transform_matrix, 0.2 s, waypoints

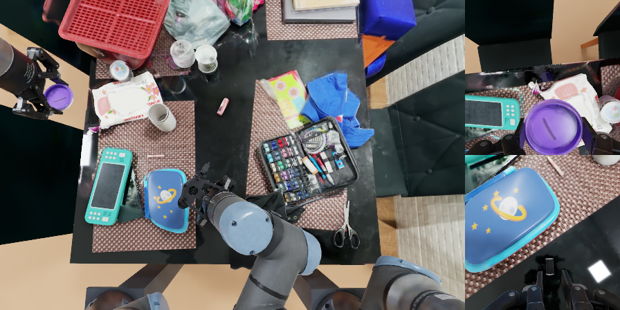R 332 51 62, 17 29 -94, 86 -52 -1, 26. L 557 390 201, 0 0 -100, 100 -9 0, 67. Camera 330 -17 755, 17 0 -99, 0 -100 0
right matrix: 0.489 0.856 0.168 0.332 0.805 -0.517 0.291 0.051 0.336 -0.007 -0.942 0.062; gripper: 0.026
left matrix: 0.088 0.996 -0.001 0.557 0.996 -0.088 -0.004 0.390 -0.004 -0.001 -1.000 0.201; gripper: 0.067

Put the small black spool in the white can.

right matrix: 0.496 0.850 0.178 0.327 0.800 -0.527 0.287 0.048 0.338 0.000 -0.941 0.061
left matrix: 0.087 0.996 -0.002 0.558 0.996 -0.087 -0.004 0.390 -0.004 -0.002 -1.000 0.201; gripper: 0.026
